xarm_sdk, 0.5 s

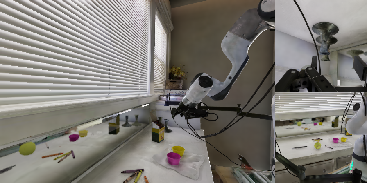R 333 -412 155, 30 -71 -64, 89 45 -8, 61. Camera 425 517 330, 19 -98 -2, -98 -19 1
arm.set_servo_cartesian([332.6, -412.2, 155.4, -173.1, 50.1, 122.0])
arm.set_gripper_position(590)

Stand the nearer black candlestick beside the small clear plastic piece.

arm.set_servo_cartesian([381.5, -527.9, 113.8, -160.4, 51.0, 127.9])
arm.set_gripper_position(594)
